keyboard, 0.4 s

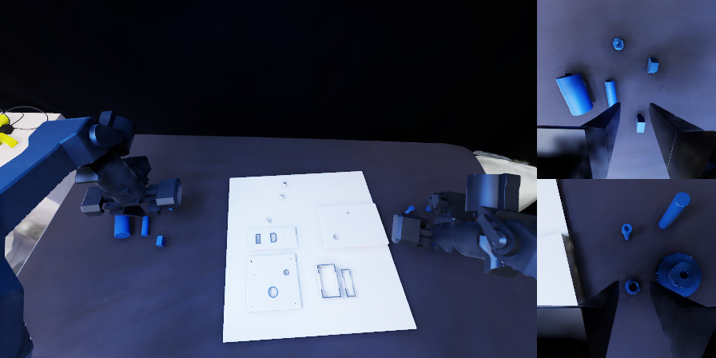R 349 506 179, 9 91 39, 98 0 -21, 35. L -282 483 226, 0 100 -2, 99 0 11, 32. Camera 548, -1 84 55, 100 1 0

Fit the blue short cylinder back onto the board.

R> x1 L> a16 f16 w36 i13 q1 j2
